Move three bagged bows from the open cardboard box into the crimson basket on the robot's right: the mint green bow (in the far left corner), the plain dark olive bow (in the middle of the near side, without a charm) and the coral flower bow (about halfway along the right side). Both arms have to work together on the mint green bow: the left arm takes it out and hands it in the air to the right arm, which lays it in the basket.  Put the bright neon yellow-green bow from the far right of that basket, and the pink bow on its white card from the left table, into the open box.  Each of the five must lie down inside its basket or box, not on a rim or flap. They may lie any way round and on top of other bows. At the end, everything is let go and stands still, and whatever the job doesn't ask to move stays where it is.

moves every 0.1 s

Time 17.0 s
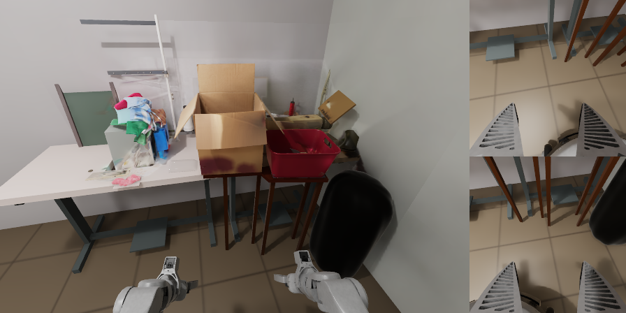C533 R563715346496586551600502504119e560611228 L451717339498588548600500504119e442610223 E500533

R497489507499495501500 L501496505499503500500
R494477514498490502500 L502492511498506501500
R490458528497483503495 L502482523497512502495
R488446535495478503495 L501474532495517503495
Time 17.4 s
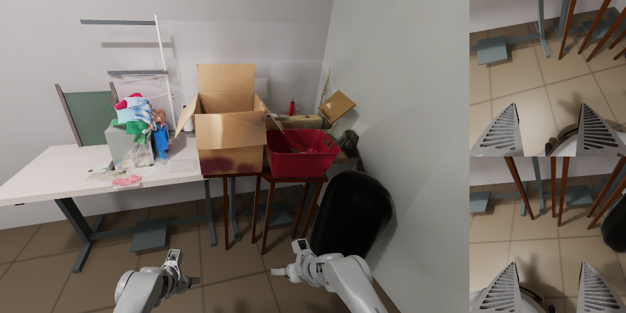C533 R558705351483588544597508522115e569611237 L454713344504590544600500491115e436609231 E500533

R492438542496476503494 L496470538495519504494
R495437543496477503494 L494470539496519504494
R498438543496477502494 L493470538495518504494
R498437545496477502494 L494469538495518504494
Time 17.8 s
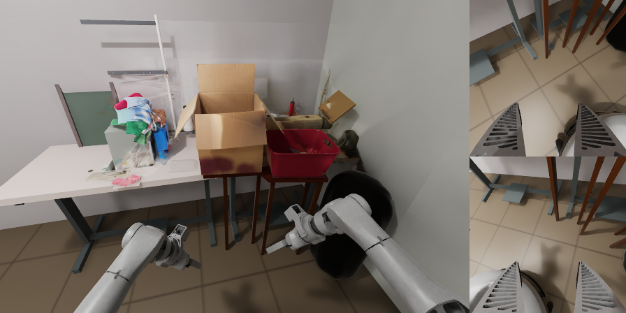C533 R549683363464589527583518553106e588603264 L456703356512593534593501463106e423601254 E500533

R501435548497478502494 L491465536496518504494
R500432551498479503494 L489463532496518504494
R498428550498480503494 L485460525495517505494
R495425548499480504494 L484457522495517505494
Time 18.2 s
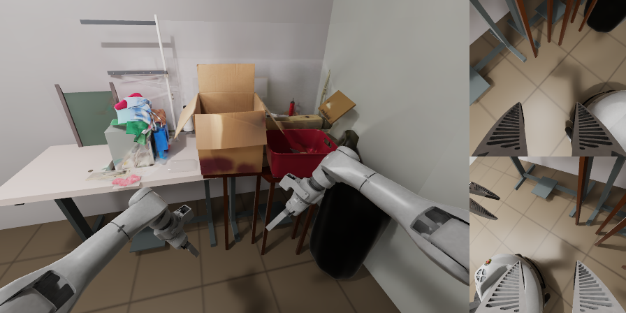C533 R545664374455589508564526573097e595584290 L456693362516596523581501441097e414586274 E500533

R493423542500483503494 L483454515496517505494
R488424534501485502494e483438546 L482451511496517505494
R484425523501487501494e494434536 L481449502496517505494
R487419521503489501495 L480445500497517505495
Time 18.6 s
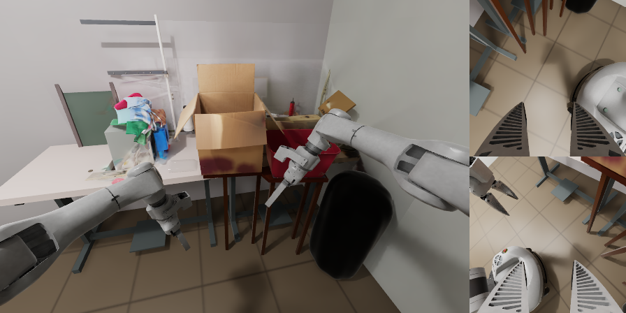C533 R540636383452587492543532585087e590558308 L451675360514599507561498421087e407564286 E500533

R488414517504492500500 L479445493496518506500
R486415510504494499500 L479444490496518506500
R484416505504494498500 L479443489496518505500e486442506
R484418502504494498500 L480444488496518505500e488440504
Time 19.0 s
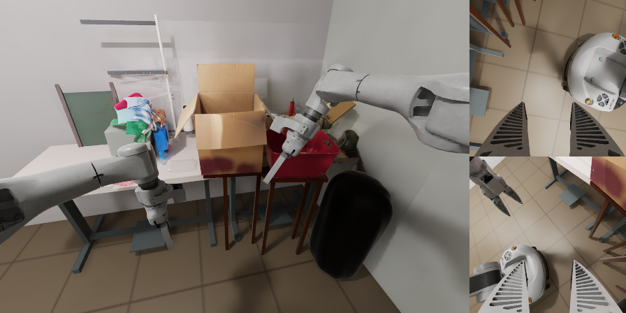C533 R534608382454588488536530588086e591532313 L444657350506600494538492408085e402545289 E500533

R483416504505494499500 L480445491498517504500
R483415505506494498500 L482451489499517503500
R482417511513497496500 L480479486505515500500
R481421514517499495500 L479500487511514497500
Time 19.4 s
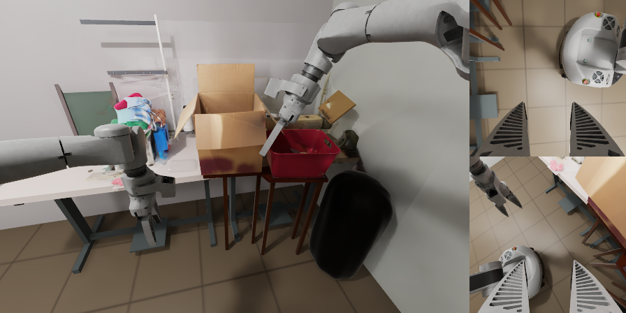C533 R528578384458591496532519593086e588505310 L436645344502600496516495401085e396529284 E500533

R487442509515502496500 L480518479508509497500e472495460
R493458507513503497500 L484520481505506497500e481496469
R497478503507502499500 L493505496504503498500
R499490500 L497501498
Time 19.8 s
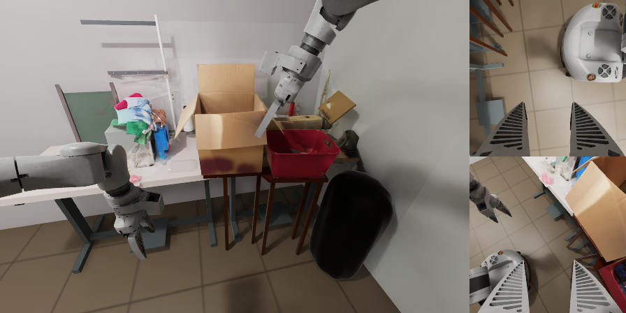C532 R525565386461591510535505593086e591494304 L431650339505600502509502400085e389528273 E500533

R500497500
R499498500
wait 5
B505500502
B510501504
